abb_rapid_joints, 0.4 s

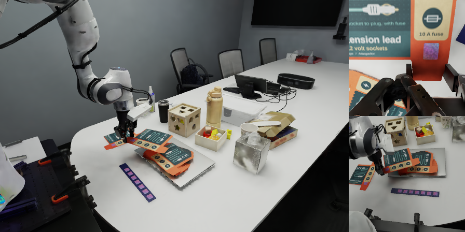R joints 15 36 0 -132 4 170 -101, 488 140 98, 2 3 -100, -93 -36 -3, 49. Camera 123 -661 629, 57 69 -44, 77 -64 -2
MoveAbsJ [15.1,35.7,0.4,-132.4,4.0,169.8,-101.1], vmax, fine, tool0;
g_MoveTo 48.6;

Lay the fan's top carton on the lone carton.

MoveAbsJ [15.6,36.1,6.0,-134.1,-10.2,168.8,-120.0], vmax, fine, tool0;
g_MoveTo 38.8;
